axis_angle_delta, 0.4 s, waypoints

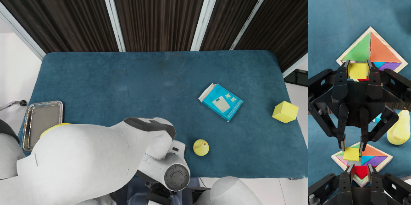R 134 -47 25, 87 -25 -42, -28 -96 1, 27. L 197 -46 49, 27 5 -96, -27 -95 -13, 31. Camera 103 -9 866, 40 2 -91, 3 -100 -1

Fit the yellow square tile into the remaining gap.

right position: -1.1 -0.1 -2.8; rotation: 0.22 0.97 -0.04 4.7; gripper: 2.7
left position: 0.2 -0.4 -0.4; rotation: 0.84 0.25 0.48 0.8; gripper: 0.1
